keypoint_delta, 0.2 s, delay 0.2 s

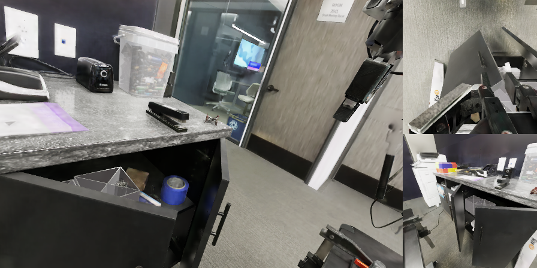R 278 27 351, -12 99 6, -69 -4 -72, 26. Camera 206, 9 35 93, 97 -25 0

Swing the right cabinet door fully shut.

R464636542462487527505495558
